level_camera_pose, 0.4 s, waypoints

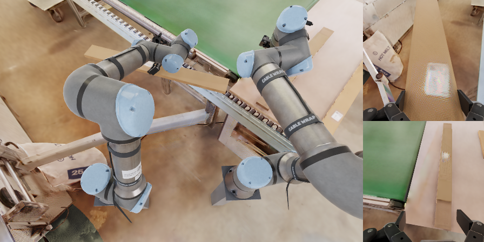R 413 603 670, 30 83 47, 84 0 -55, 87. L -167 755 739, -64 74 21, 32 0 95, 87. Camera 962, -1 88 48, 100 1 0
R603651417530583547584500445087 L458689435436574521532500595087

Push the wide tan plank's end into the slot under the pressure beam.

R603651418530583547584500446088 L425689410433574495493500600048
